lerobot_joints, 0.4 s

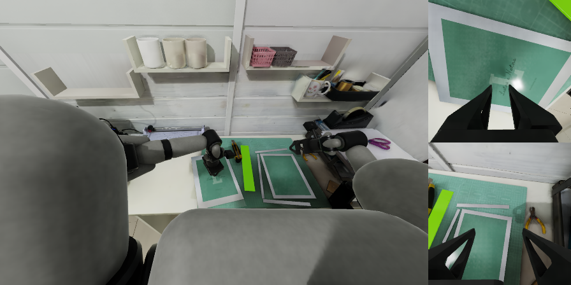R joints 8 48 18 -118 34 64 -18, 526 -380 126, 60 11 -79, 18 -98 0, 90. L joints -41 27 -67 -96 37 72 -8, 427 55 41, 4 -7 -100, -88 -47 0, 32. Torso joints 671. Base. Camera 64 59 626, 70 -1 -72, 0 -100 1
{"right_j1.pos": 7.6, "right_j2.pos": 47.6, "right_j3.pos": 18.3, "right_j4.pos": -118.2, "right_j5.pos": 34.1, "right_j6.pos": 63.7, "right_j7.pos": -18.4, "right_grip.pos": 99, "left_j1.pos": -41.1, "left_j2.pos": 27.4, "left_j3.pos": -66.9, "left_j4.pos": -96.3, "left_j5.pos": 37.0, "left_j6.pos": 71.9, "left_j7.pos": -7.8, "left_grip.pos": 36, "t1.pos": 670.7, "forward.pos": 0.0, "left.pos": 0.0, "turn_left.pos": 0.0}

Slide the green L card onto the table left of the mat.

{"right_j1.pos": 7.6, "right_j2.pos": 47.6, "right_j3.pos": 18.3, "right_j4.pos": -118.2, "right_j5.pos": 34.1, "right_j6.pos": 63.7, "right_j7.pos": -18.4, "right_grip.pos": 99, "left_j1.pos": -40.5, "left_j2.pos": 24.9, "left_j3.pos": -67.6, "left_j4.pos": -91.4, "left_j5.pos": 34.0, "left_j6.pos": 69.2, "left_j7.pos": -9.6, "left_grip.pos": 35, "t1.pos": 670.7, "forward.pos": 0.0, "left.pos": 0.0, "turn_left.pos": 0.0}
